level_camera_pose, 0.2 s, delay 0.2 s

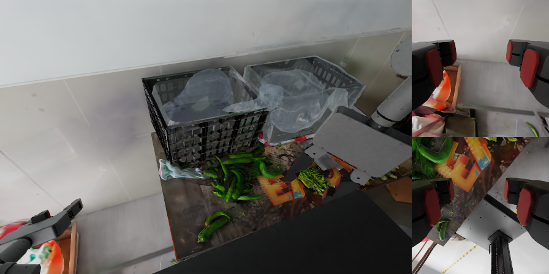R 346 581 343, -16 99 2, 80 14 -59, 106. L -626 839 379, -29 68 68, 93 2 38, 106. Base. Head -20 46. Camera 710, 0 71 70, 100 0 0
R587645336484599502580514441106 L343710345471568568593502538106 B500500500 E500500

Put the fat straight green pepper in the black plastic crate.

B516513500
